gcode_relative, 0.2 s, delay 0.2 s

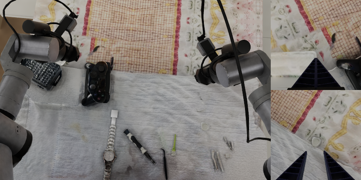R 545 -203 59, 33 22 -92, 56 -83 0, 43. L 588 259 41, 42 -17 -89, -40 -92 -1, 2. Camera 147 -8 1104, 29 3 -96, 10 -100 0

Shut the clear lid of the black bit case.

T1 G91 G1 X0.0 Y0.0 Z0.0 A0.0 B0.0 C0.0 S43.6
T2 G91 G1 X0.6 Y-0.4 Z0.3 A-0.3 B-0.2 C-0.1 S16.5
